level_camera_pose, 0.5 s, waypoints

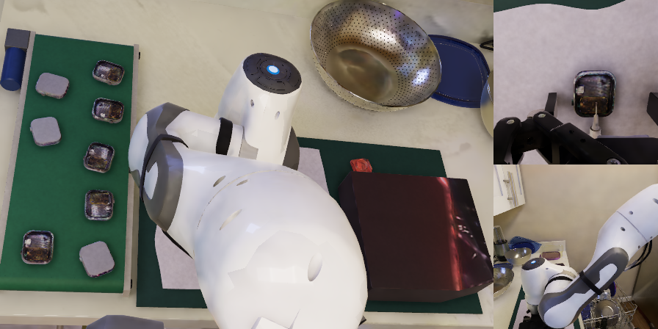R 160 845 449, -1 100 0, -7 0 100, 87. Camera 859, 21 82 53, 97 -25 0
R540711362499600500493500600087

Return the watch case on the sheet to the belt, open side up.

R539710360499600500493500600088
